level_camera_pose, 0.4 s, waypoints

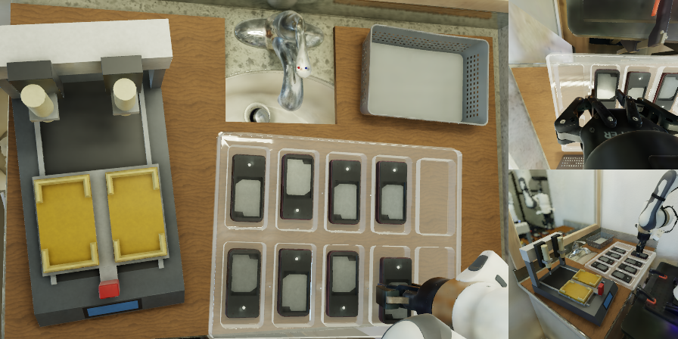R 441 815 -140, 0 100 0, -100 0 3, 54. Camera 868, 23 97 7, 97 -23 0
R610704215500600500400500503054

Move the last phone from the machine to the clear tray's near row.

R611707216499600499400499503014
